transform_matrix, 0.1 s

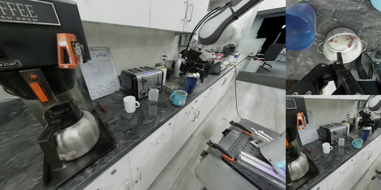R 543 -1 171, 31 6 -95, -7 100 4, 38. Camera 130 583 368, 75 -45 -49, -52 -85 -2
matrix: -0.947 -0.075 0.313 0.543 -0.059 0.997 0.058 -0.001 -0.316 0.037 -0.948 0.171; gripper: 0.038

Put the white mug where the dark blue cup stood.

matrix: -0.956 -0.074 0.284 0.546 -0.061 0.997 0.053 0.047 -0.287 0.033 -0.957 0.169
